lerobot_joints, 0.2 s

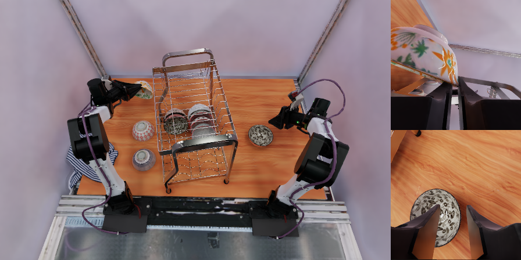R joints -25 95 61 -22 -56 -32, 378 -337 124, 63 62 -46, 55 -78 -29, 35. L joints 17 110 69 27 52 -80, 505 294 202, 80 -58 -17, 16 -7 98, 8. Camera -178 -5 961, 51 3 -86, 3 -100 -2
{"right_j1.pos": -25.4, "right_j2.pos": 94.6, "right_j3.pos": 60.5, "right_j4.pos": -22.0, "right_j5.pos": -56.4, "right_j6.pos": -32.3, "right_grip.pos": 40, "left_j1.pos": 16.6, "left_j2.pos": 110.1, "left_j3.pos": 68.6, "left_j4.pos": 26.5, "left_j5.pos": 51.6, "left_j6.pos": -79.9, "left_grip.pos": 9}

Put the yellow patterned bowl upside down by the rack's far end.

{"right_j1.pos": -25.4, "right_j2.pos": 94.6, "right_j3.pos": 60.5, "right_j4.pos": -22.0, "right_j5.pos": -56.4, "right_j6.pos": -32.3, "right_grip.pos": 41, "left_j1.pos": 14.5, "left_j2.pos": 126.0, "left_j3.pos": 85.7, "left_j4.pos": 29.3, "left_j5.pos": 56.4, "left_j6.pos": -81.7, "left_grip.pos": 0}
